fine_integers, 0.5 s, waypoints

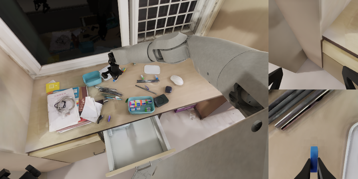R 645 -461 53, 3 13 -99, 96 -27 -1, 11. L 607 271 153, 80 5 -60, -3 -99 -12, 89. Base. Head -57 57. Camera 183 -18 866, 29 -45 -84, -84 -55 0
64484,-46082,5336,-24272,-18407,-1552,1058,60699,27088,15346,-27265,1186,-13508,8897,0,0,0,-9901,10034

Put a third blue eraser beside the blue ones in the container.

61358,-43973,9928,-25217,-17114,-1746,551,60699,27084,15354,-27267,1188,-13509,8896,-7,5,-1,-9893,10043
